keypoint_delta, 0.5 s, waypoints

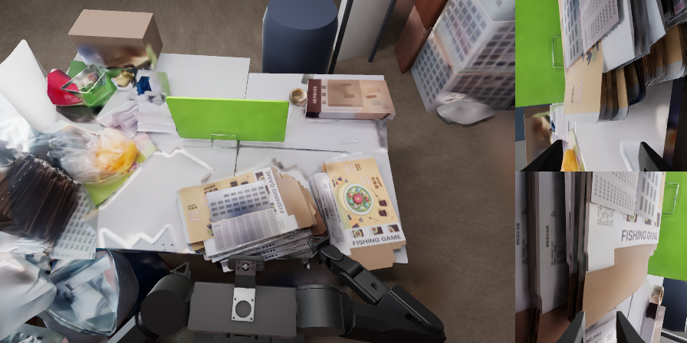R 225 1230 404, -48 54 69, -21 -84 50, 20. L -269 1241 289, 28 40 87, 0 91 -42, 49. Camera 1410, 1 86 51, 100 -1 0

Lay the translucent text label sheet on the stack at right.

R500500500501504498499496502 L463538462466510504437494513
